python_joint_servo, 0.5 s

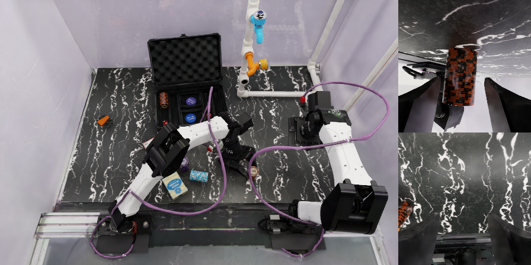R joints -5 73 62 -60 -1 0, 242 -325 140, 33 -3 -94, -9 -100 0, 61. L joints -54 137 110 -60 31 -107, 190 -155 43, -39 -35 -85, 77 -63 -10, 57. Camera -177 18 954, 51 2 -86, 0 -100 -2
right.servo_j([-0.093, 1.274, 1.083, -1.046, -0.010, 0.003])
right.gripper.move(0.061)
left.servo_j([-0.943, 2.384, 1.926, -1.050, 0.541, -1.874])
left.gripper.move(0.057)

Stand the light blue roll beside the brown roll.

right.servo_j([0.054, 1.137, 0.958, -0.959, -0.100, -0.020])
right.gripper.move(0.062)
left.servo_j([-0.900, 2.115, 1.839, -1.284, 0.363, -1.736])
left.gripper.move(0.088)
